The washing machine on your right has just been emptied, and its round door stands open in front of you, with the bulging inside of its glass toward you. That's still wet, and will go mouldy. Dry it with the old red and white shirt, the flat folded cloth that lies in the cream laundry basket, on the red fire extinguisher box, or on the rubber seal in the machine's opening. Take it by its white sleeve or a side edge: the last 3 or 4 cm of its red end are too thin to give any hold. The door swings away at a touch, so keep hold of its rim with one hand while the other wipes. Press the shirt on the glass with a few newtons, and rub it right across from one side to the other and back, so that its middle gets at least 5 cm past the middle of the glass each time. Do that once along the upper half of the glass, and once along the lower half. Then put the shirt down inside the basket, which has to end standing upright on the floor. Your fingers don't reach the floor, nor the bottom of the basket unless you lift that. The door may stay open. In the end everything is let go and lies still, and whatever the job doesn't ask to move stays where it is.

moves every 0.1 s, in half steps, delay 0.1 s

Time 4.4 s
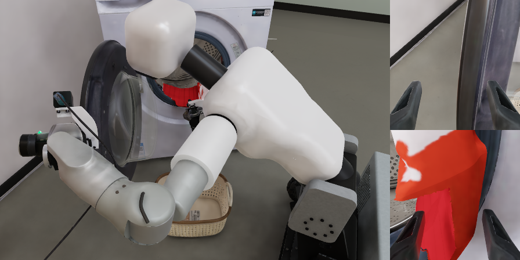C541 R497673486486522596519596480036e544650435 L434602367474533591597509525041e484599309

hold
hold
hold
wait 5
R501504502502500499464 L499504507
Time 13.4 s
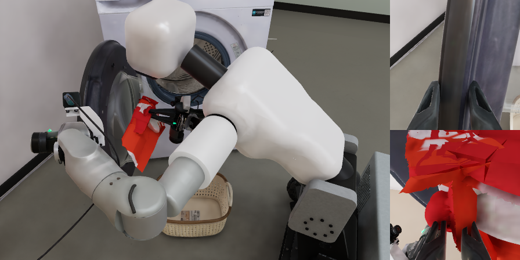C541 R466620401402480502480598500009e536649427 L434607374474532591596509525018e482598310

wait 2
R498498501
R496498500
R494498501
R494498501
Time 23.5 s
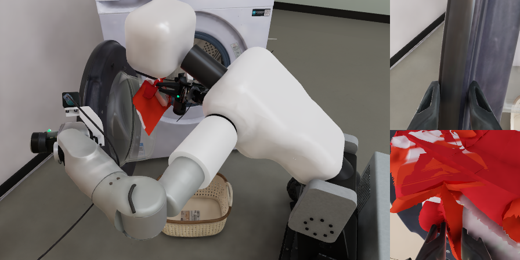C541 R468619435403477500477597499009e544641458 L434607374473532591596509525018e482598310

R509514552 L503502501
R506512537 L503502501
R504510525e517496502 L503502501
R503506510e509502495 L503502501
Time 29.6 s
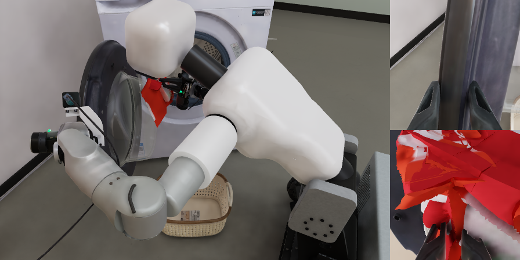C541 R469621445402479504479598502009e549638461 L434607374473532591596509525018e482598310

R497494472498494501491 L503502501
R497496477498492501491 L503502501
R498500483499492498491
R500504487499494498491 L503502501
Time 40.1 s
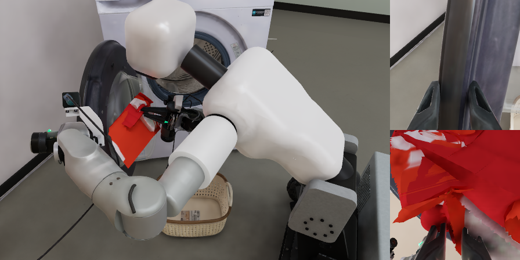C541 R460620403403477505477597503010e528647433 L434607374473532591596509525018e482598310

R502498521
R505498540
R508498554
R510500558
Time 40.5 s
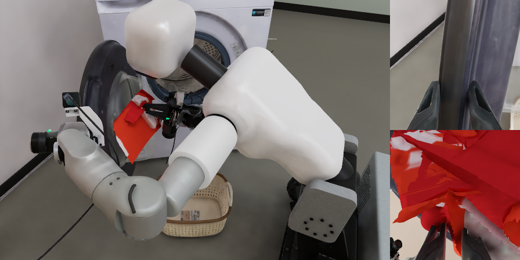C541 R461619407403476503476597502010e529647436 L434607374473532591596509525018e482598310

R510500558
R510502558
R510502558
R511504555
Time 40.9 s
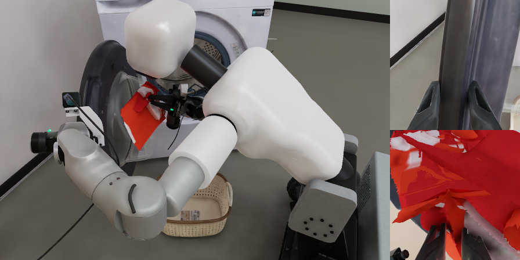C541 R464618418403476503476597502010e534646444 L434607374473532591596509525018e482598310

R512506557
R512508557
R513510554
R514514553
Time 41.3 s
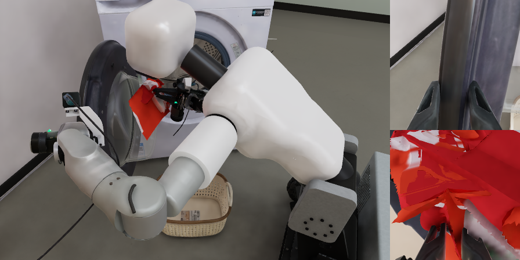C541 R466619428403476503476597502010e540645451 L434607374473532591596509525018e482598310

R514516553
R515520551
R516522548
R514522545
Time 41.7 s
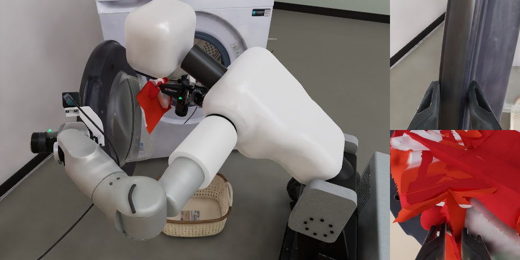C541 R469622438403475504475597502010e547641457 L434607374473532591596509525018e482598310

R513522543
R510516533
R508512520
R503506510
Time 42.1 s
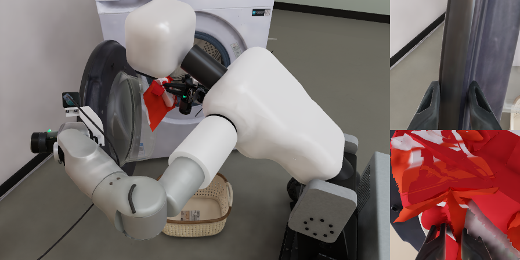C541 R472625445403476505477597502010e553638461 L434607374473532591596509525018e482598310

R500502504
hold
hold
hold
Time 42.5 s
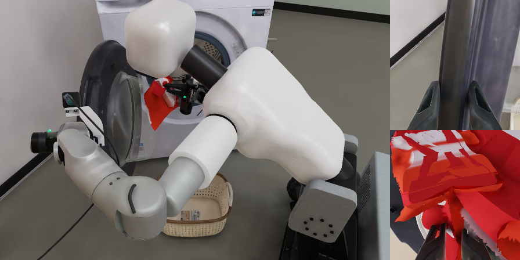C541 R472626445403477505477597502010e553638461 L434607374473532591596509525018e482598310

hold
hold
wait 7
R497502499
R496502500
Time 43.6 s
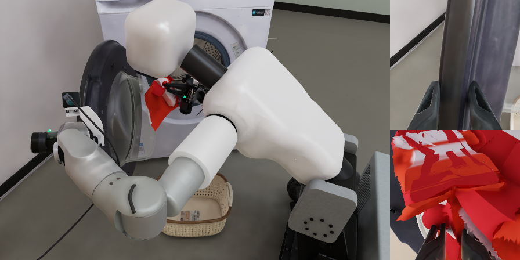C541 R472626446403477505477597503010e553638461 L434607374473532591596509525018e482598310

R495502498
R495504498
R495504498
R496502497
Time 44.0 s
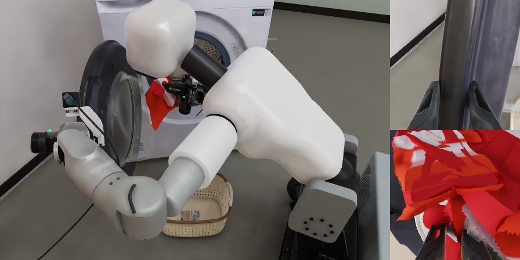C541 R471626446403476506477597503010e553638461 L434607374473532591596509525018e482598310

hold
hold
hold
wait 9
R497494495
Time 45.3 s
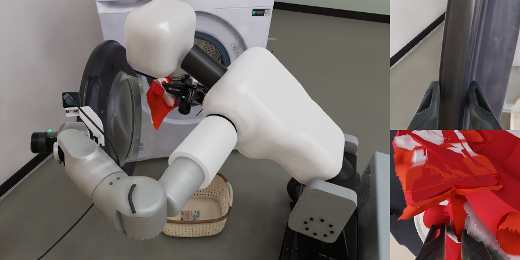C541 R471626446403476506476597503010e552638461 L434607374473532591596509525018e482598310

R496488488
R493480483
R492476480
R489476474
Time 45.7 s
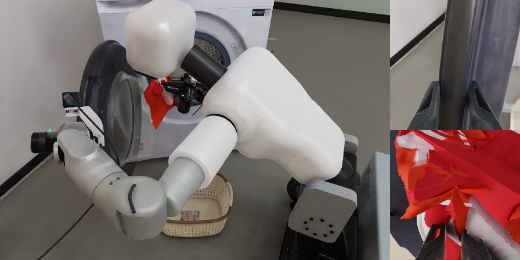C541 R470624445403477507478597504010e550639460 L434607374473532591596509525018e482598310

R488480468
R487488462498494501491
R488494459499494498491
R490502464498496496491
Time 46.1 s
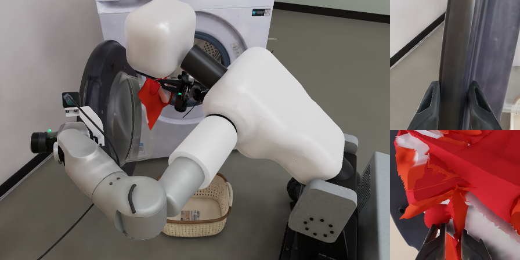C541 R468619440404475507475597504010e546641458 L434607374473532591596509525018e482598310

R493506470498496496491
R495508482500496496491
R495508491500496496491
R497508495
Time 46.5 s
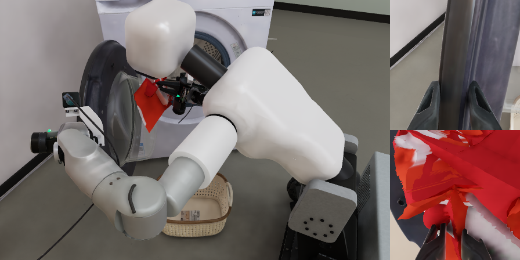C541 R467619436403475507475597503010e543642456 L434607374473532591596509525018e482598310

R499508494
R499508494
R499508494
R499508494
R499508494
R499508494
R499508494
R499508494
R499508494
R499508494
R497506486
R494506476
R491506462
R488506452
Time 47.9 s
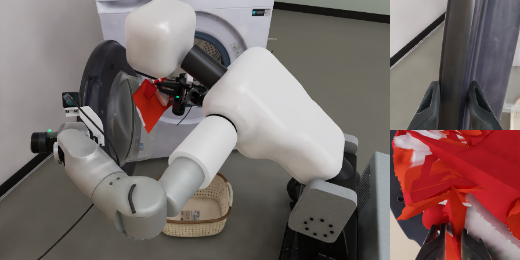C541 R467618434404475507475597503010e542643454 L434607374473532591596509525018e482598310

R488506447
R488506447
R487506448
R487506448
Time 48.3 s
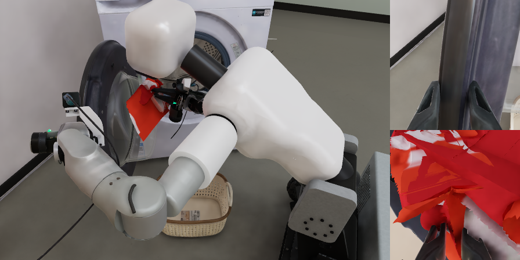C541 R465618423404475507475597503010e536646447 L434607374473532591596509525018e482598310

R488508447500496496491
R488508447500496496491
R487508448
R487508448
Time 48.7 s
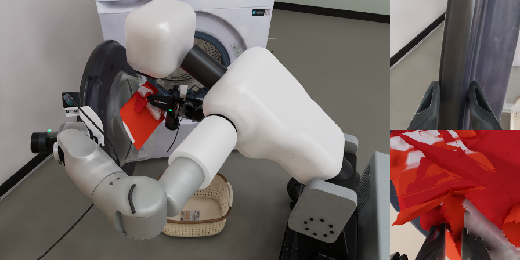C541 R463618415403475507475597503010e532647441 L434607374473532591596509525018e482598310

R488510450
R489510454 L503502501
R490510464 L503502501
R494508476 L503502501
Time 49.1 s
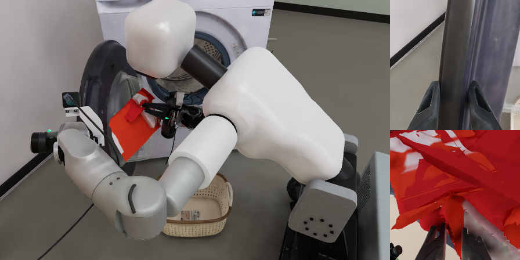C541 R460619407403475507475597502010e528647434 L434607374473532591596509525018e482598310

R497506486 L503502501
R498506492 L503502501
R499506494 L503502501
R499506494 L503502501
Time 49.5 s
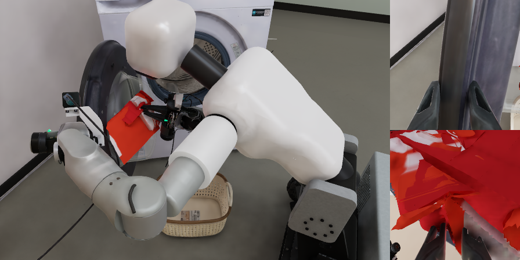C541 R460619405403475506475597502010e527647433 L434607374473532591596509525018e482598310

R499506494 L503502501
R499506494 L503502501
R500506496 L503502501
R500506496 L503502501
R500506496 L503502501
R500506496 L503502501
R500506496 L503502501
R500506496 L503502501
R500506496 L503502501
R500504504 L503502501
R502504512 L503502501
R507502530 L503502501
R510502545 L503502501
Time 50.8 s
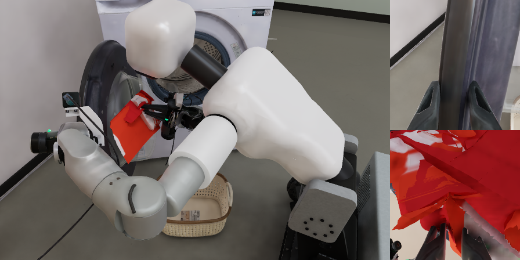C541 R461619406403476504476597502010e528647435 L434607374473532591596509525018e482598310

R510502549 L503502501
R510502549 L503502501
R510502549 L503502501
R510504549 L503502501
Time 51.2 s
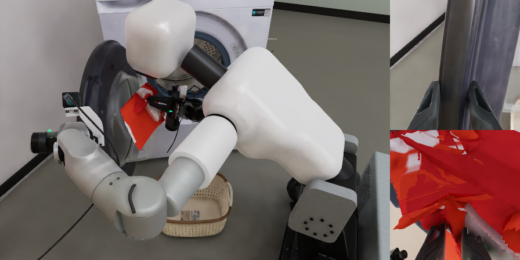C541 R463618417403476504476597502010e533646443 L434607374473532591596509525018e482598310

R510504549 L503502501
R507506548 L503502501
R507506548 L503502501
R508508550 L503502501
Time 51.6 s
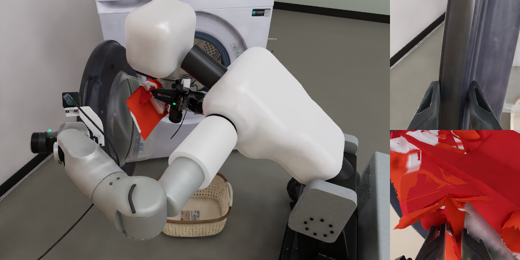C541 R465618425403475504475597502010e538645449 L434607374473532591596509525018e482598310

R508510550 L503502501
R508510550
R510512549
R510514549
